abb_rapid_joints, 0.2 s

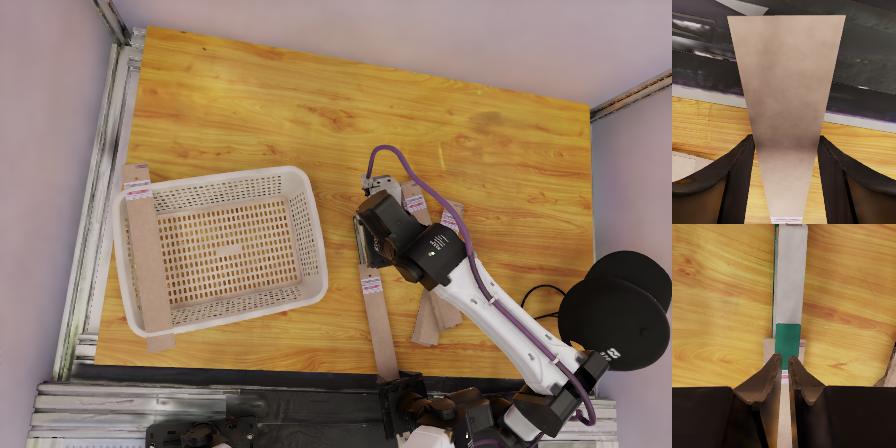R joints 40 126 109 -61 7 27, 350 -24 83, 25 4 -97, 20 -98 1, 4. L joints -80 118 85 -59 5 92, 84 -65 34, -9 0 -100, -14 99 1, 43. Camera 302 198 827, 13 -19 -97, -2 -98 19
T_ROB_R: MoveAbsJ [39.6,125.5,109.4,-61.1,6.9,27.3], vmax, fine, tool0;
T_ROB_R: g_MoveTo 4.1;
T_ROB_L: MoveAbsJ [-80.4,117.7,85.2,-58.8,4.6,91.7], vmax, fine, tool0;
T_ROB_L: g_MoveTo 42.8;

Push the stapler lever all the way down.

T_ROB_R: MoveAbsJ [39.4,125.3,106.8,-58.5,7.0,27.5], vmax, fine, tool0;
T_ROB_R: g_MoveTo 4.3;
T_ROB_L: MoveAbsJ [-77.4,118.1,85.8,-59.4,4.2,94.6], vmax, fine, tool0;
T_ROB_L: g_MoveTo 0.2;
